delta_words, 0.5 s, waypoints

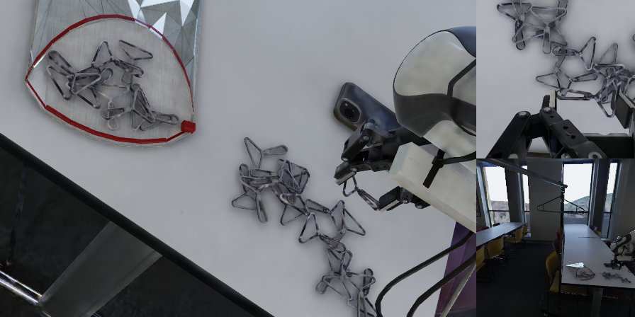R 503 613 401, 0 100 -1, -94 0 33, 62. Camera 696, 41 76 50, 88 -47 0

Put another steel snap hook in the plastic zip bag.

R left 188 down 3 away 54 tipaway 13 ccw 4 tipleft 1 close 41
